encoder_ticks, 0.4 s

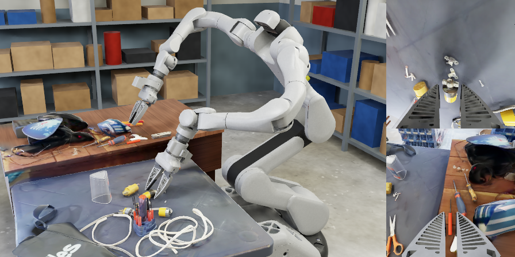R joints 82 -69 -152 -120 117 -23 -28, 573 -261 183, 56 14 -82, 23 -97 -1, 23. L joints 8 52 63 -104 56 -10 -62, 599 168 29, 49 -7 -87, -37 89 -27, 49. Camera 989 1682 864, -33 -88 -34, -94 35 0
2982,1261,315,684,3382,1785,1727,23,2142,2637,2760,870,2683,1931,1347,49

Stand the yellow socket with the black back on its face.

2982,1261,315,684,3382,1785,1727,25,2139,2637,2760,875,2681,1928,1349,42
